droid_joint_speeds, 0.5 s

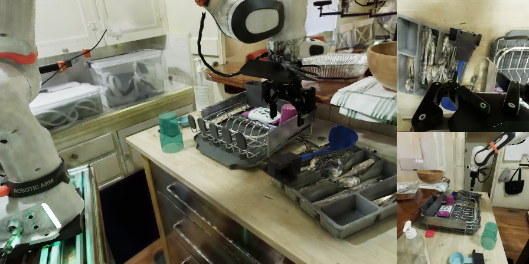R joints -10 21 -2 -110 4 135 -29, 625 -123 181, 6 3 -100, -26 97 1, 78. Camera 177 -650 486, 31 85 -43, 92 -39 -10

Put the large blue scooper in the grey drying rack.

[0.00, 0.30, -0.05, 0.06, 0.00, 0.19, 0.16, 0.08]
